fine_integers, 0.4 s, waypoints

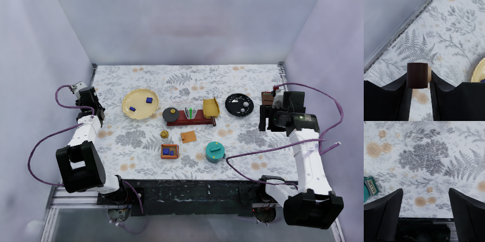R 243 -323 191, 57 0 -82, -1 -100 -1, 69. L 366 455 146, 63 53 -57, 64 -77 0, 22. Camera -174 26 968, 50 1 -87, -1 -100 -2
24308,-32257,19083,-29915,251,-9372,6869,36587,45458,14553,-23775,-8629,-12511,2160

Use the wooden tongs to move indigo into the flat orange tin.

24308,-32244,19089,-29915,244,-9354,6908,36501,45385,10969,-23846,-8555,-12512,1962
